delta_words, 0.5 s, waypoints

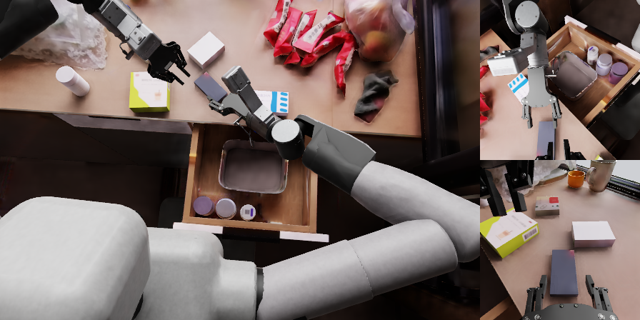R -53 719 344, -61 46 64, 73 1 68, 59. L -136 617 335, 55 79 -26, -67 24 -70, 15. Camera 759, 0 98 22, 100 0 0

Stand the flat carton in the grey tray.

R left 13 down 26 away 9 tipaway 0 close 1 L right 0 tipaway 0 close 1
